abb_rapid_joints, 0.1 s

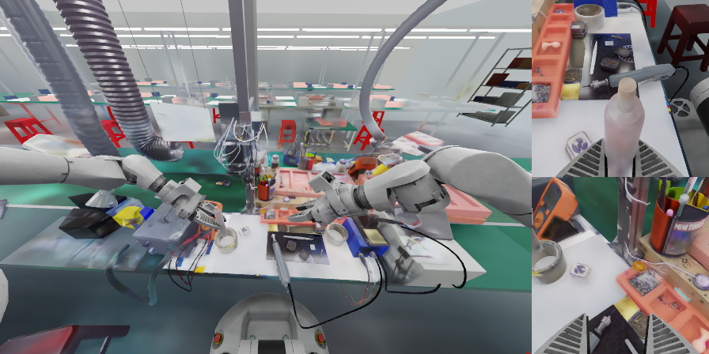R joints -40 -75 -3 -147 107 -65 -23, 404 -87 220, 43 48 -77, 75 -66 1, 52. L joints -66 69 154 -91 -54 -23 -59, 408 196 155, -11 -72 -68, -99 12 3, 24. Base. Camera 52 25 655, 80 -1 -61, 0 -100 1
T_ROB_R: MoveAbsJ [-39.7,-74.8,-2.6,-147.5,106.5,-65.3,-23.2], vmax, fine, tool0;
T_ROB_R: g_MoveTo 52.5;
T_ROB_L: MoveAbsJ [-66.0,69.0,154.2,-91.0,-53.7,-22.8,-59.1], vmax, fine, tool0;
T_ROB_L: g_MoveTo 24.1;
Set_base [0.0,0.0,0.0];

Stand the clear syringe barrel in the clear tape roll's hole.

T_ROB_R: g_MoveTo 53.6;
T_ROB_L: MoveAbsJ [-63.4,67.9,153.6,-89.6,-53.7,-24.4,-57.9], vmax, fine, tool0;
T_ROB_L: g_MoveTo 12.7;
